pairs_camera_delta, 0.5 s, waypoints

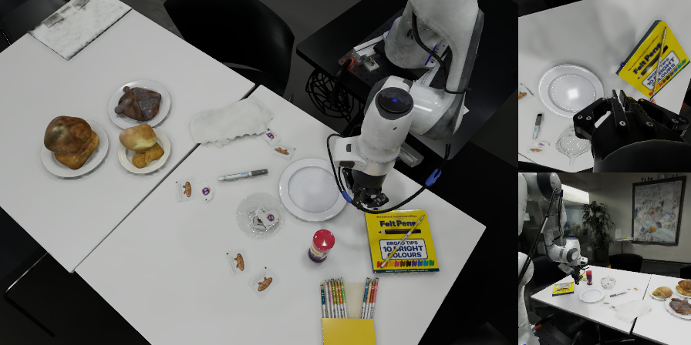R 249 74 1035, 0 59 80, 57 66 -49, 14. Camera 1037, 0 -46 -89

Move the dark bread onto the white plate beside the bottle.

position x=-169 y=-147 z=+50 rotation rx=-15.9 ry=+10.3 rz=+13.2 grip=+1
